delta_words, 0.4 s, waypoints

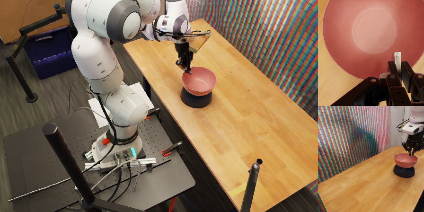R 140 895 927, 22 97 -14, -53 0 -85, 9. Camera 1079, 0 79 62, 100 0 0

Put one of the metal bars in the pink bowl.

R right 59 down 34 away 6 tipaway 1 ccw 1 tipleft 1 close 9
